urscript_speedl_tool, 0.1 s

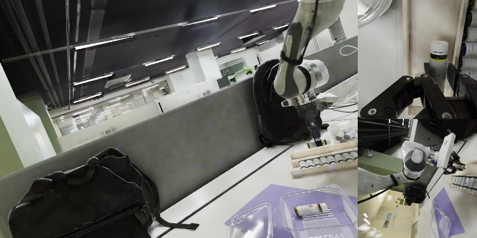R 464 347 875, 0 100 0, -43 0 -90, 23. Camera 418, -3 7 100, 93 36 0

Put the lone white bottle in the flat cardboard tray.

speedl(in_tool([0.004, 0.003, 0.002, 0.00, 0.00, 0.00]), a=5)
rq_move(254)
